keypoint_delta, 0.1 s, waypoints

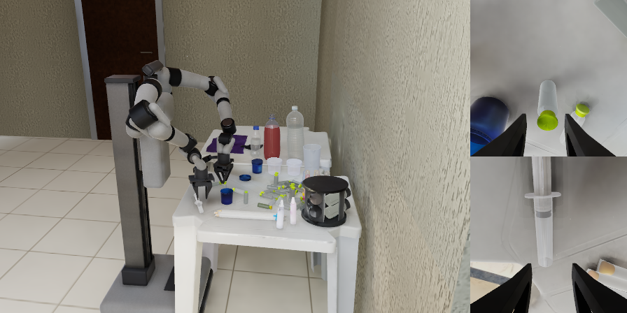R -141 767 1603, 0 100 -1, 97 0 23, 34. L -52 759 1766, 0 100 0, 35 0 94, 32. Camera 832, 0 34 94, 100 0 0

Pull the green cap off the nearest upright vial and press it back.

R500495501490499501498501503 L499502501505501503502501495
